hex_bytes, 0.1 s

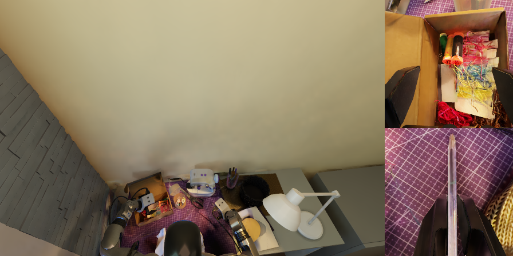R 127 1104 387, -33 82 48, 79 -4 62, 8. L -247 1019 406, 53 76 38, 37 20 -91, 72. Camera 1122, -2 72 69, 100 3 0

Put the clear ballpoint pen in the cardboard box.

800800800800800800FFF8008008008008008001BC
